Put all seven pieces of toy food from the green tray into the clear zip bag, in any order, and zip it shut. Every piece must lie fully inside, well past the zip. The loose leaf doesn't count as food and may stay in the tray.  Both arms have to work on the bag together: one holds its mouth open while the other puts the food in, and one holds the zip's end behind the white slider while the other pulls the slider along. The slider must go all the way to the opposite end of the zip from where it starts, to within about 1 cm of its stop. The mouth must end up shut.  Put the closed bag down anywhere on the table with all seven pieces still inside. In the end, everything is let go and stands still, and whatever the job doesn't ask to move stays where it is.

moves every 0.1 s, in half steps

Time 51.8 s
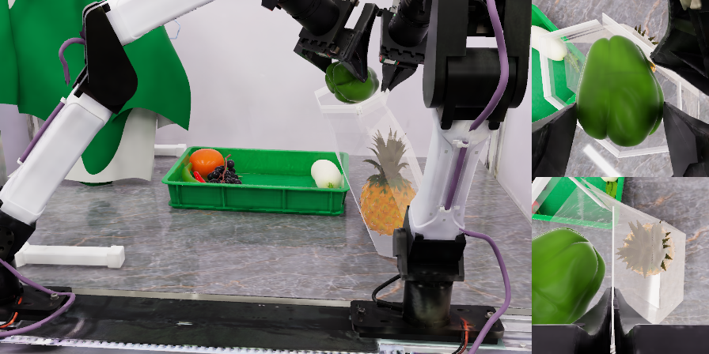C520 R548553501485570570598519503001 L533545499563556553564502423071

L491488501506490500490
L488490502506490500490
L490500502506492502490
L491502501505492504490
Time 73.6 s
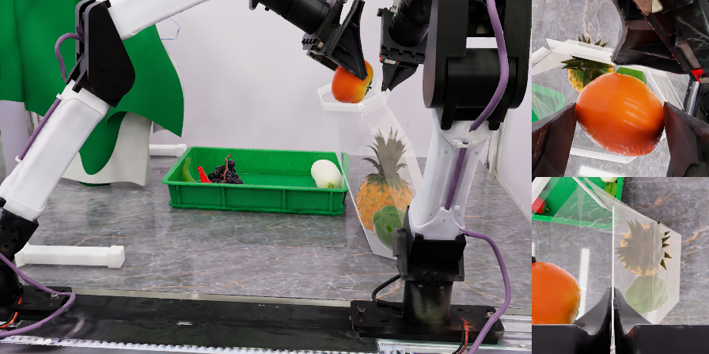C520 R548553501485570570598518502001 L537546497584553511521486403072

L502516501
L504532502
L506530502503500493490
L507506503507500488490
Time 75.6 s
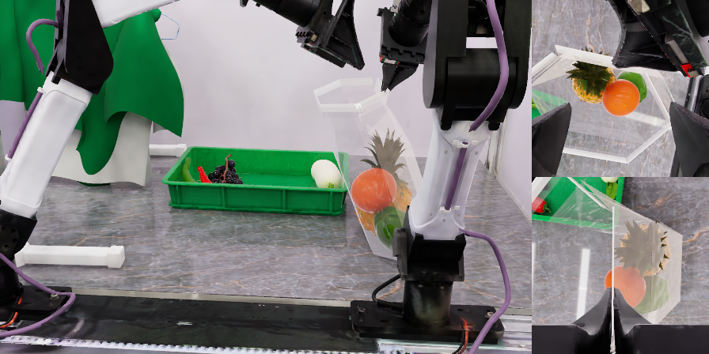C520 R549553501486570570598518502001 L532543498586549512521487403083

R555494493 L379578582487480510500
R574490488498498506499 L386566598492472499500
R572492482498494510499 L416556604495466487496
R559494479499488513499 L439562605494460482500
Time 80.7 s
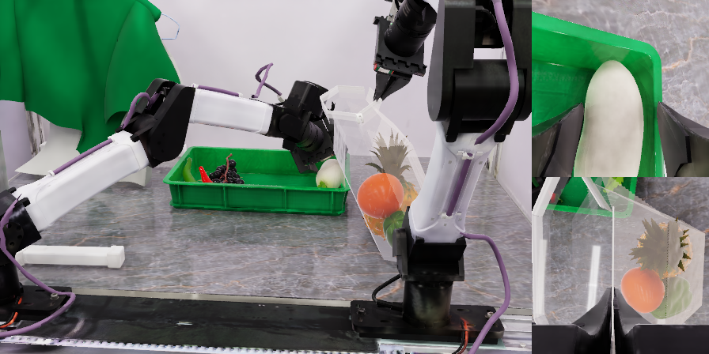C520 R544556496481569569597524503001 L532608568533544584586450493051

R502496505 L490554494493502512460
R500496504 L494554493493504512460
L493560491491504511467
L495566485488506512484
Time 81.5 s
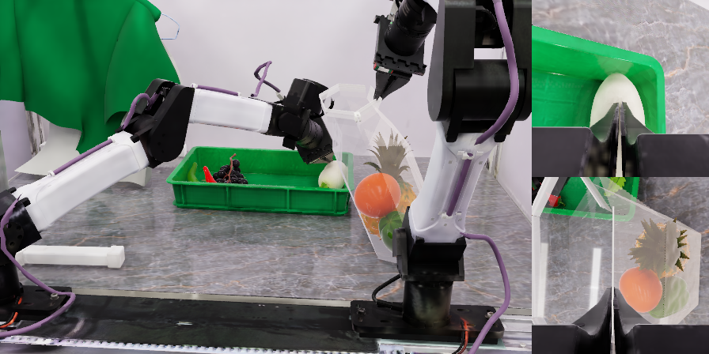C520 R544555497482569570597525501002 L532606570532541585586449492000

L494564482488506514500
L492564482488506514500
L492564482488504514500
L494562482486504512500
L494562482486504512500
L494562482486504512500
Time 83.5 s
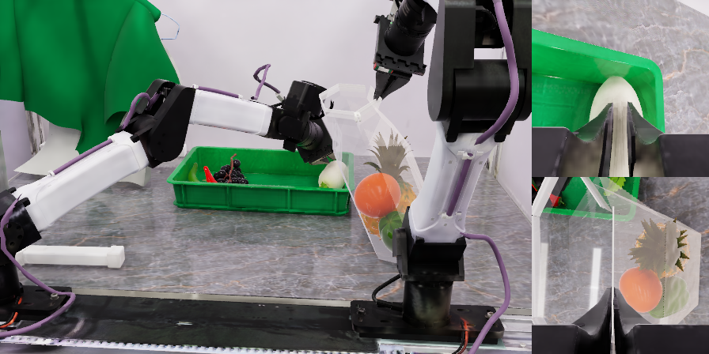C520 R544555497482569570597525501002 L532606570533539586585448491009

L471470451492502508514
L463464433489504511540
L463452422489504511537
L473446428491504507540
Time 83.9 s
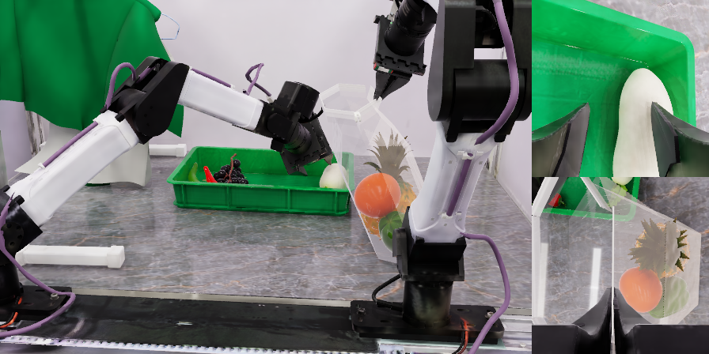C520 R544555497482569570597525501002 L524609563529548583589455495056

L489438439495504502523
L502432458499504497512
L507432473502502494500
L510432480503502493500
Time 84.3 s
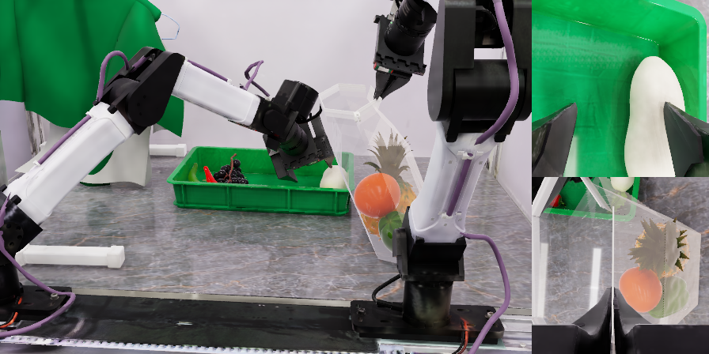C520 R544555497482569570597525501002 L522610559529552581591458495073

L511432485506502492500
L511430485506502492500
L511430485506502492500
L510432487506502492500
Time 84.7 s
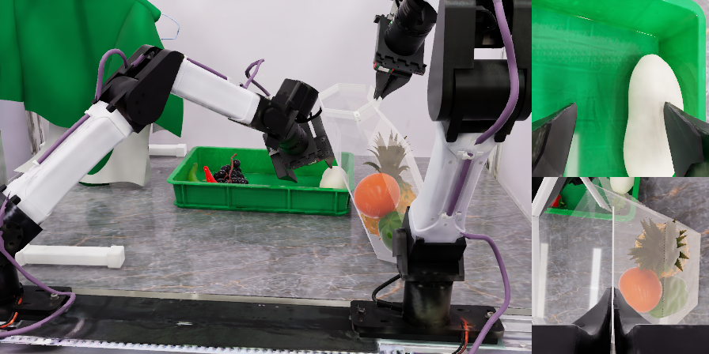C520 R544555497482569570597525501002 L522609556529553579591459494073

L510434496506500490500
L505440509509496489500
L499446523509494489500
L494452530511492489500
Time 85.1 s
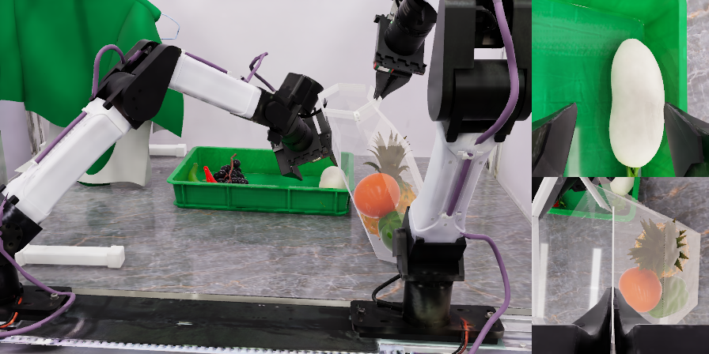C520 R544555497482569570597525501002 L525606553532554578590458491073

L495460528510492491500
L498468525508492490500
L497476523508494492500
L496480520507494494500
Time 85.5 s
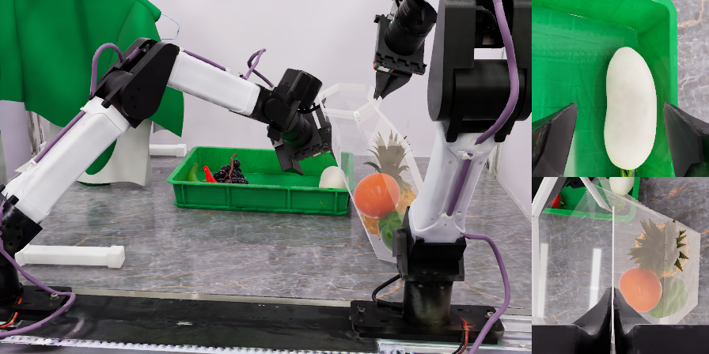C520 R544555497482569570597525501002 L525604554533551579589456492073

L498484516504496495500
L501488509
L504492502
L505496498
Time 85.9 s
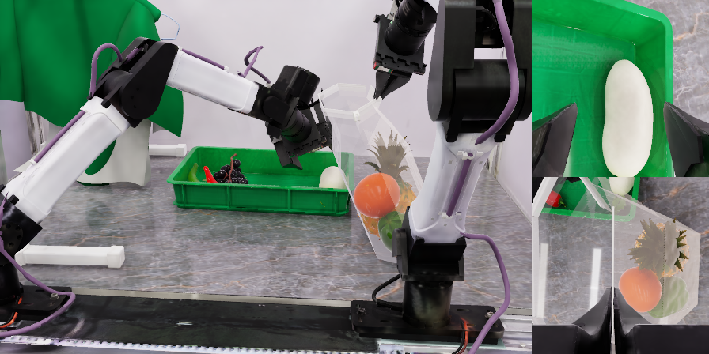C520 R544555497482569570597525501002 L524601556532549581589455493073

L502502496
L502504496
L502504496
L502504496
L502504496
L502504496
L502504496
L502504496
L502504496
L502508494494504500500
L503512493488506497500
L508524486472516488500
L514536478458526480500
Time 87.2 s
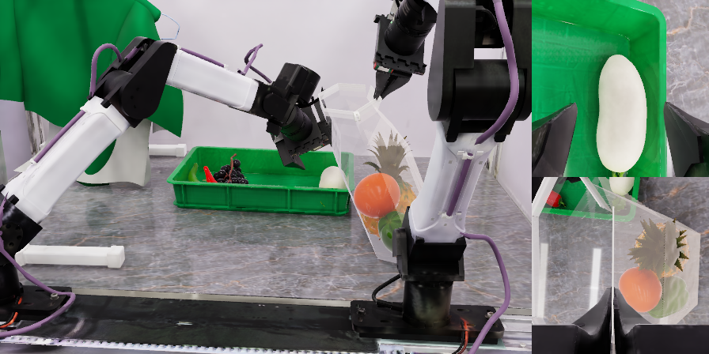C520 R544555497482569570597525501002 L526601555537552577587451492073

L513548475447532476493
L510558472441536475493
L510560470448532480493
L515570465453528487500
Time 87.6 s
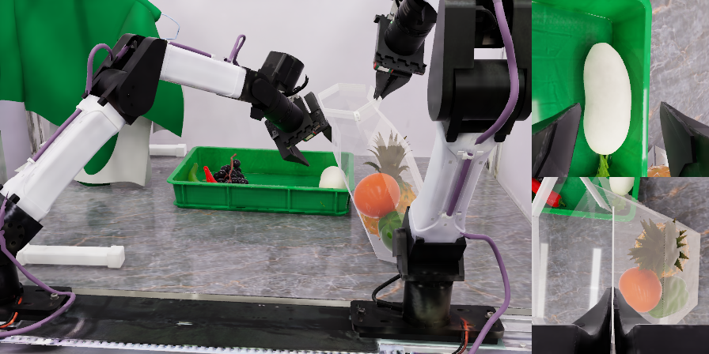C520 R544555497482569570597525501002 L526598555553558562578438493066

L513582464465520496500
L509590467472514504500
L503588473478510506500
L502578479484508508500
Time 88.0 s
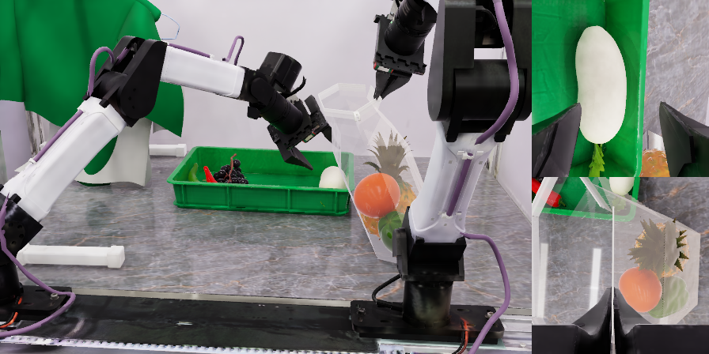C520 R544555497482569570597525501002 L528600553558561554575435494066

L501574483486506507500
L500574485486504507500
L498568488488504508500
L498548490491502505500
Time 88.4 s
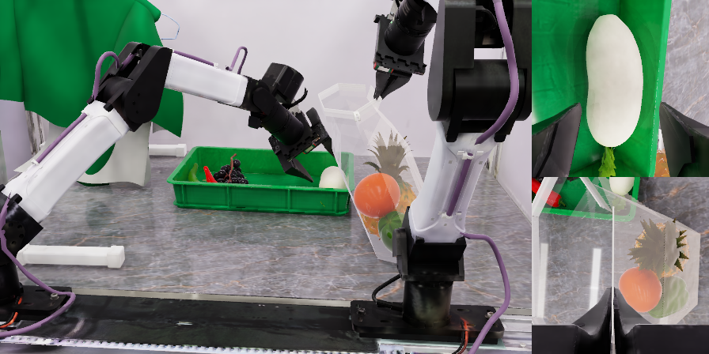C520 R544555497482569570597525501002 L528606551557565550576436495066

L498522495
L500496500
L499488502
L499488502
L499490502
L499490502
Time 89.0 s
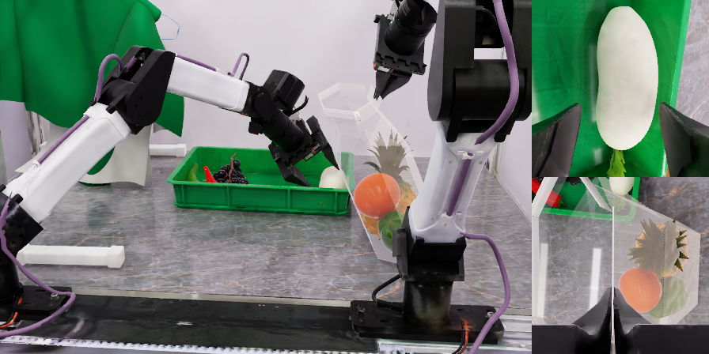C520 R544555497482569570597525501002 L528611550557567548578437496066

L499490502
L501488503
L501484503
L503484503
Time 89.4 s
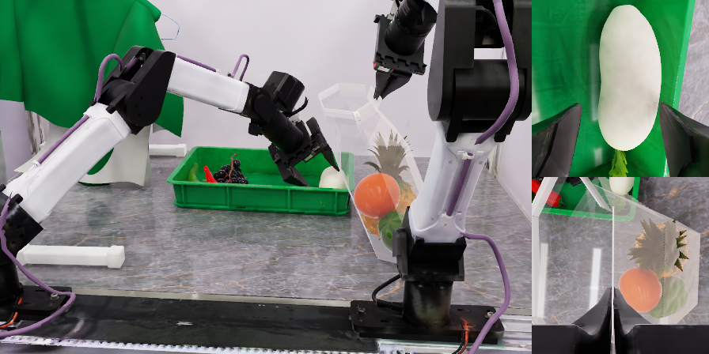C520 R544555497482569570597525501002 L528611550556567548578437497066

L501484503
L501486503
L507490509
L514496514
L520504519
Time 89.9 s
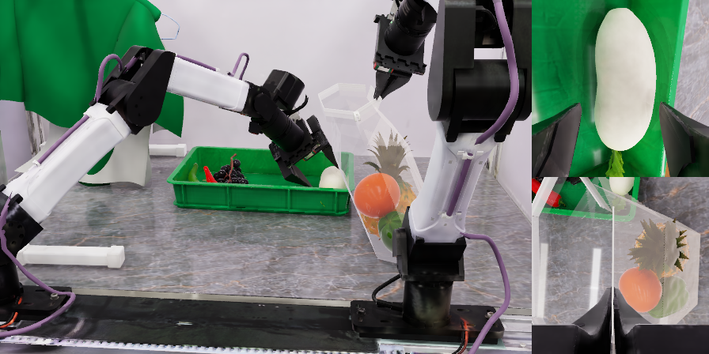C520 R544555497482569570597525501002 L529608551558565549577436496066

L525518523
L521552517496500505500
L514590508491500511500
L503598499488500514500
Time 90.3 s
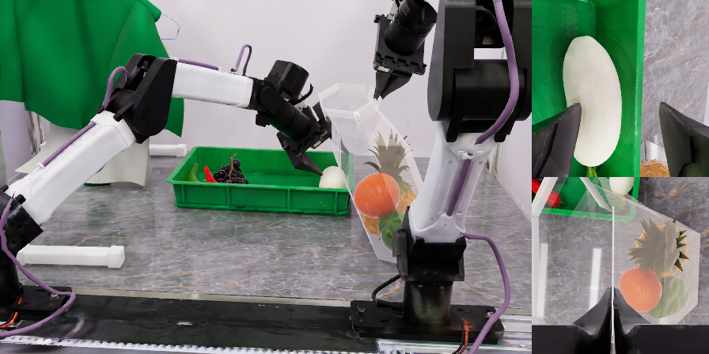C520 R544555497482569570597525501002 L533605556560561552574433493066

L497582497488500514500
L494568493488500512500
L496562494489500511500
L495560491492500510500
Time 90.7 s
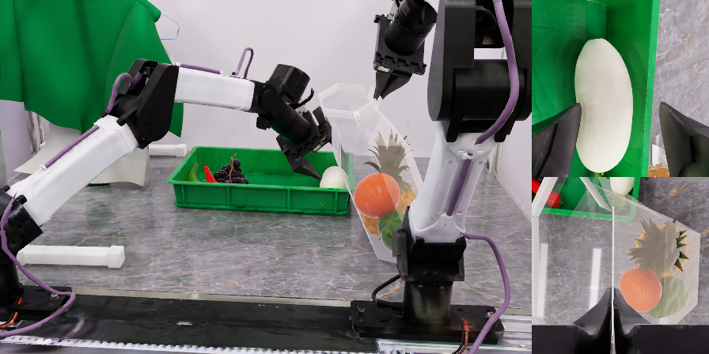C520 R544555497482569570597525501002 L532607556559562551575434494066

L496558494492500510500
L496554494492500508500
L498544495493500506500
L498522495
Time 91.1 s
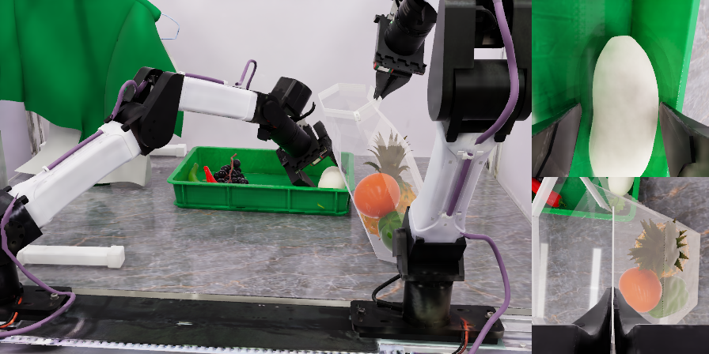C520 R544555497482569570597525501002 L532615555557566549577436497065

L501496498
L501496498
L500496500
L501496498
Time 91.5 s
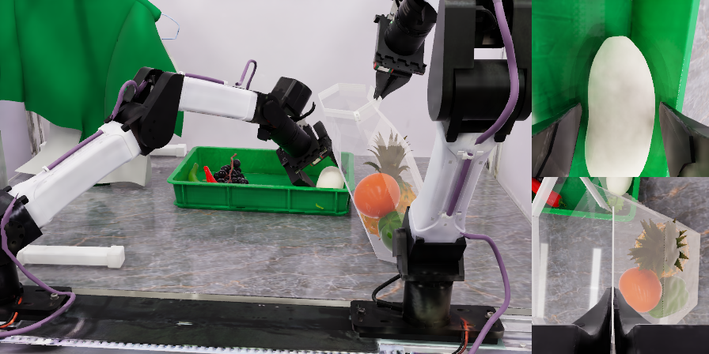C520 R544555497482569570597525501002 L532615555557566549577436497065

L501496498
L501496498
L501496498
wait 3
L501496498500502500460
L501496498500502500460
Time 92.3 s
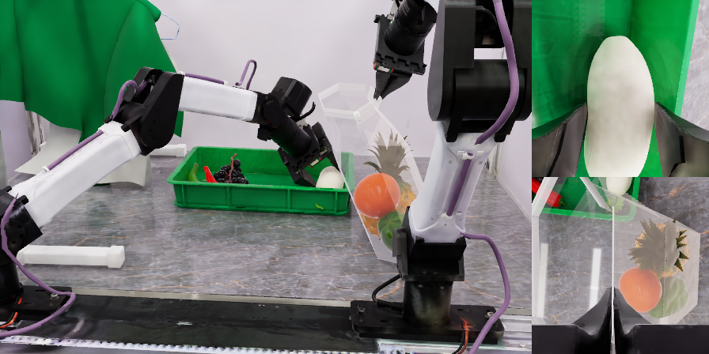C520 R544555497482569570597525501002 L532615555557566549577436497055

L500496500502500501460
L500498500502500501460
L500498500502500501460
hold
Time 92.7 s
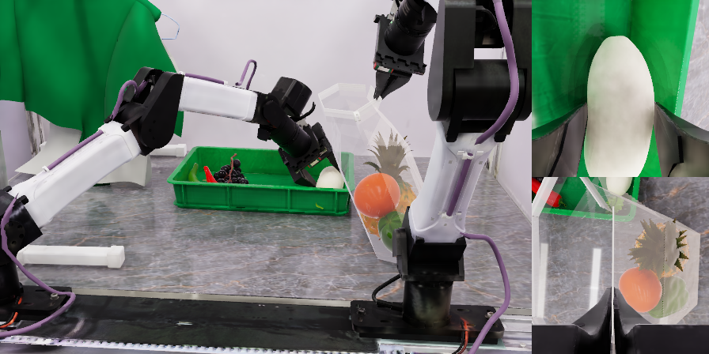C520 R544555497482569570597525501002 L532615555557566549577436497054

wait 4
L493488497
L485476494
R490500492498500504499 L468454489
R481498483500500506499 L456430486
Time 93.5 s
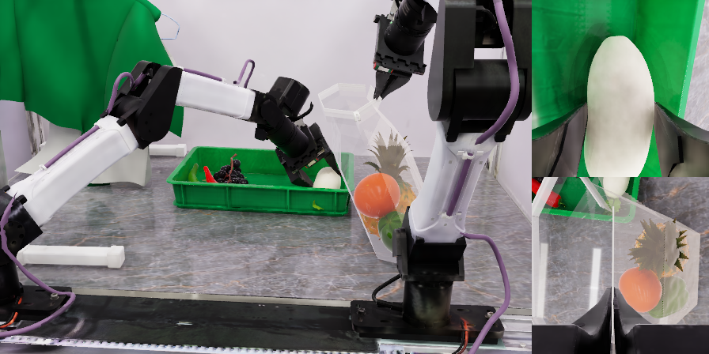C520 R544555497481569570597525502002 L529614553555568548578438498054

R466496473499500513499 L449408487
R457494463499502517499 L448386494504502495490
R459496457499504519499 L458386498506502492490
R463502459497506518499 L462402502503502493490
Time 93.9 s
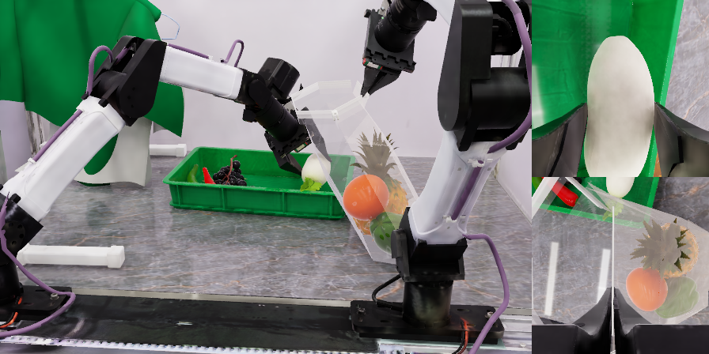C520 R538552493475566571595530505002 L524603550555568548579438497054

R477510471494506515499 L472436506502502494490
R489514485492506510499 L481464509
R499514493493506506499 L485482509
R499514497496506505499 L487484510
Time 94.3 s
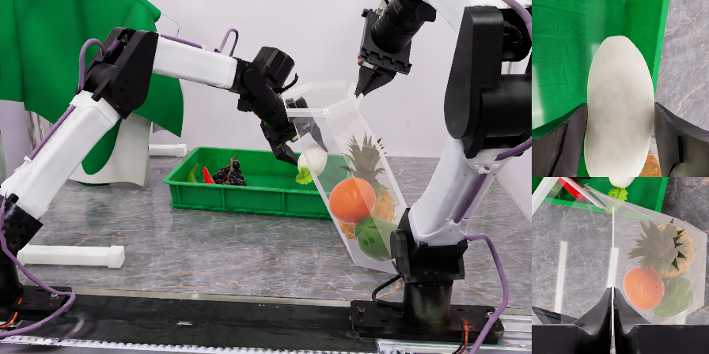C520 R536552490474566570594533504002 L522600549556568548579438496054

R499512497496504505499 L490480513
R499512497497504503499 L490478513
R501510498 L492478514
R500506500 L494478510
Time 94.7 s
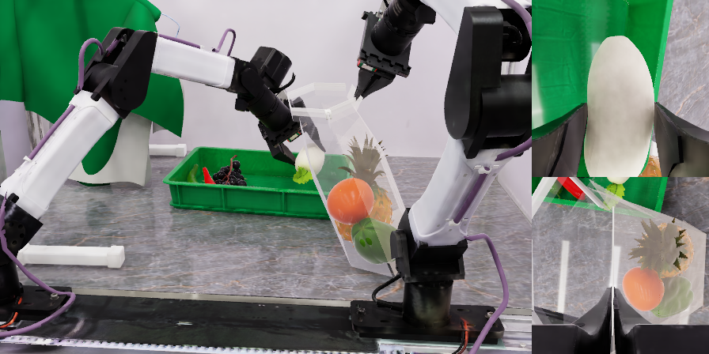C520 R535553490474567570594534503002 L521600550556568548578438497054

R501504498 L500478506
L504480500
L507482499
L506486500
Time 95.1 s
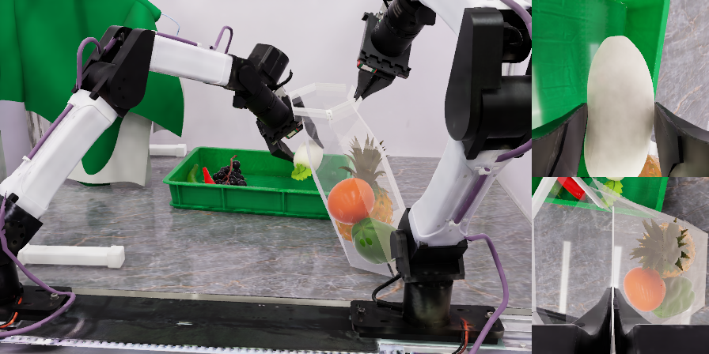C520 R535554490474566570594535502002 L520598551556567548578437497054

L504492500
L504496500
L504496500
L504496500
L504496502
L501496503
L501496503
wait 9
L490492498
L480488492
L450474475
